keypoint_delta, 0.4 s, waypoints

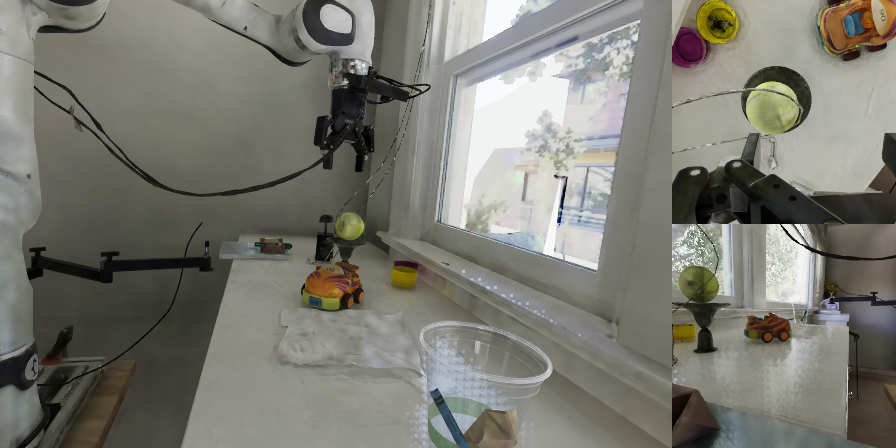R 16 -9 789, 1 100 -1, -75 0 -66, 88. Camera 232, 1 13 99, 100 -8 0

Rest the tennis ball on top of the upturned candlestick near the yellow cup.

R486489486493500499501498503
